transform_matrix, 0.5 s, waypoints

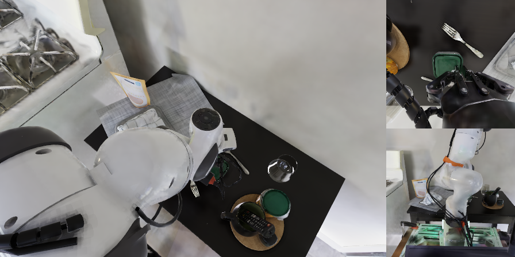R 497 -41 55, 7 0 -100, -3 100 0, 15. Camera 232 -205 912, 35 29 -89, 64 -77 -1
matrix: -0.997 -0.034 0.066 0.497 -0.034 0.999 0.003 -0.041 -0.066 0.000 -0.998 0.055; gripper: 0.015

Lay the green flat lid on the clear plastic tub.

matrix: -0.997 -0.034 0.067 0.496 -0.034 0.999 -0.001 -0.042 -0.067 -0.004 -0.998 0.057; gripper: 0.000
